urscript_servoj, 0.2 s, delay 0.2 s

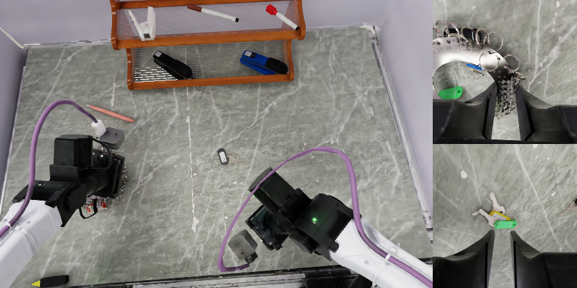R joints 43 80 49 -48 -8 -85, 198 -137 75, 5 24 -97, 77 60 19, 25. L joints -8 87 45 -22 4 9, 300 252 40, 42 -14 -90, -32 -95 0, 29. Camera 147 -5 748, 31 -1 -95, -7 -100 -1
servoj([0.7492, 1.3884, 0.8596, -0.8444, -0.1387, -1.4857]) # right
rq_move(184) # right
servoj([-0.1365, 1.5213, 0.7910, -0.3910, 0.0653, 0.1614]) # left
rq_move(173) # left

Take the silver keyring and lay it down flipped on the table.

servoj([0.8378, 1.4232, 0.7777, -0.9127, -0.0154, -1.8936]) # right
rq_move(186) # right
servoj([-0.1309, 1.5618, 0.7693, -0.4066, 0.1072, 0.1852]) # left
rq_move(255) # left
